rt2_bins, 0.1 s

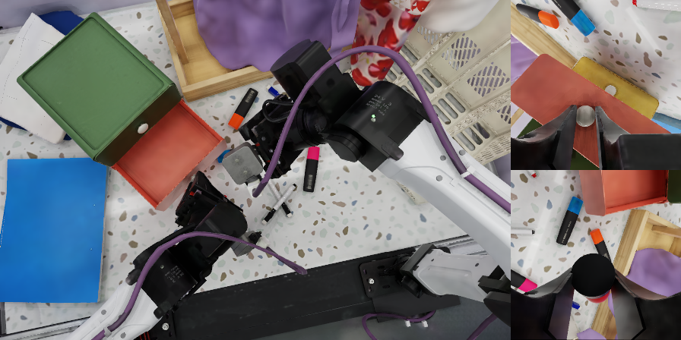R 308 -45 203, 13 63 -77, 82 37 44, 39. L 262 83 114, 63 -20 -75, -47 67 -57, 21. Camera 147 -4 758, 18 -3 -98, -21 -98 0

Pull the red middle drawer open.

0 128 128 128 128 128 128 255 128 128 128 128 128 128 255
